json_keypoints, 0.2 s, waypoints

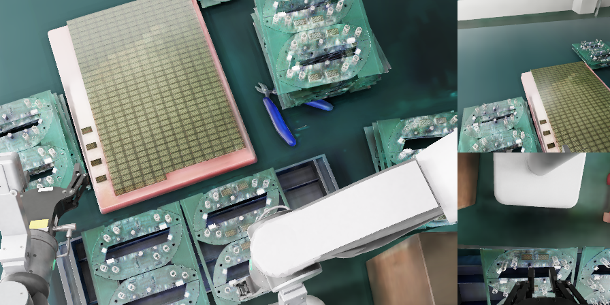R 232 -49 105, -2 7 -100, -7 100 7, 20. L 468 209 171, 81 -13 -58, -16 -99 0, 70. Camera 172 19 992, 30 -9 -95, -28 -96 0
{"right": {"points": [235.0, -56.7, 224.7, 233.6, -68.5, 103.6, 230.9, -29.0, 106.3]}, "left": {"points": [371.8, 225.3, 240.1, 461.1, 164.5, 171.0, 475.8, 253.7, 170.6]}}

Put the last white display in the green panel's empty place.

{"right": {"points": [278.4, -58.7, 241.0, 278.7, -77.6, 120.8, 276.4, -37.8, 121.2]}}
